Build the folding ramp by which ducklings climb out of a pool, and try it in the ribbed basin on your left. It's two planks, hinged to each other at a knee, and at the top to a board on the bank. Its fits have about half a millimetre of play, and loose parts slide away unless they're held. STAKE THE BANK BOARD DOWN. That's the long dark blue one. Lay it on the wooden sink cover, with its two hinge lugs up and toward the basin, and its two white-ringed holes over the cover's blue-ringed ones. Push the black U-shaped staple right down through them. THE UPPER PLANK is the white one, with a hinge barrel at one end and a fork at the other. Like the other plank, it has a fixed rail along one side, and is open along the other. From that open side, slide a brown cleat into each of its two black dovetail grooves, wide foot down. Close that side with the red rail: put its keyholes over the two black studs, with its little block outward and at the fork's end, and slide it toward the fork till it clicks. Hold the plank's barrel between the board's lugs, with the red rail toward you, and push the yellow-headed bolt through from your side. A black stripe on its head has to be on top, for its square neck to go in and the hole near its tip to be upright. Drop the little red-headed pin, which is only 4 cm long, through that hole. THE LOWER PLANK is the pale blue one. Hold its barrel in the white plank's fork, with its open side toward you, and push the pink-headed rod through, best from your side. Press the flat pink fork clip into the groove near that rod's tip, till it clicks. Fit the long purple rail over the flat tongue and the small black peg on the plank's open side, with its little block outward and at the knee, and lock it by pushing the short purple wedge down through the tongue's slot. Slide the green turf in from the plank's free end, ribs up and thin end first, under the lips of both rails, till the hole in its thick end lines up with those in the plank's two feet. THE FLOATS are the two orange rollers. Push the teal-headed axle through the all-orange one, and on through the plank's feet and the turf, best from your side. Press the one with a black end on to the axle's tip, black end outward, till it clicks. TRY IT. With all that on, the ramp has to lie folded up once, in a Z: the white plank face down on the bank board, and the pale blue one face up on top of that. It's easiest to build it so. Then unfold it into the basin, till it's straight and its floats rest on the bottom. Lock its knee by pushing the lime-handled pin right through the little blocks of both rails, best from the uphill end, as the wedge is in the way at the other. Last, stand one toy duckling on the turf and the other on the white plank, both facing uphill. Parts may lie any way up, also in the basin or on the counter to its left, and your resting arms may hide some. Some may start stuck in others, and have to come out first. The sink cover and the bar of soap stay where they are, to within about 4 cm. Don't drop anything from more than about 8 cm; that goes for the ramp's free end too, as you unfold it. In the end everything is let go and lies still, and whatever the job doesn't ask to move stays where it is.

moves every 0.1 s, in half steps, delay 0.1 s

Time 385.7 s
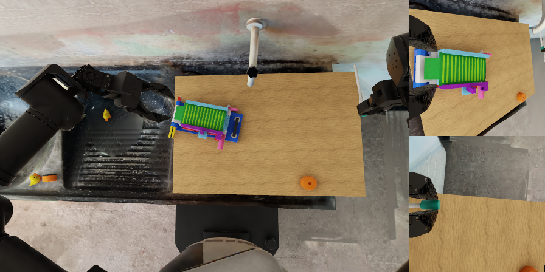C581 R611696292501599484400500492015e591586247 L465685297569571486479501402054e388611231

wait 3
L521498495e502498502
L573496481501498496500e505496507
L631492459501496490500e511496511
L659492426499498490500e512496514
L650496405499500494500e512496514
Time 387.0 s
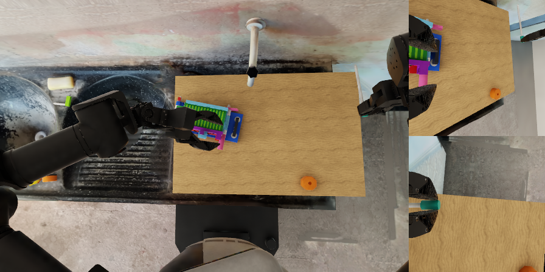C581 R611696292501599484400500492015e591586247 L502685276574566489484501401054e391610234

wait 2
L508504499e503500504
L527514495500498500500e512506514
L552528485500498498500e525514525
L576538472503498494500e538522535
L596546460501498492500e549530543
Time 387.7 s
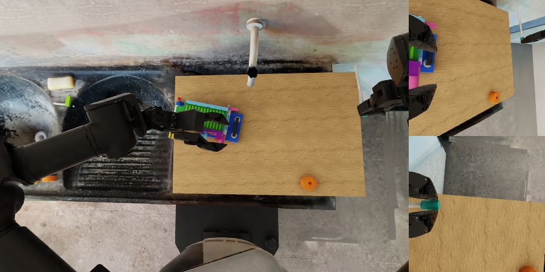C581 R611696292501599484400500492015e591586247 L512690275576565493487504401054e397613239

L610554444499500492500e560540548
L620554433499498492500e570550548
L621550421497496490500e575554542
L621540411495496489500e578558534
L614534404495496489500e577560526
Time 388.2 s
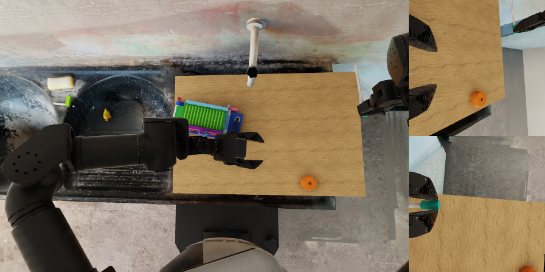C581 R611696292501599484400500492015e591586247 L538701262580559497492505400054e411622248

L605524405495496489500e574558518
L591514409493496489500e569552511
L573504423495494491500e558542506
L553502438497496494500e544532502
L532500458e526520499
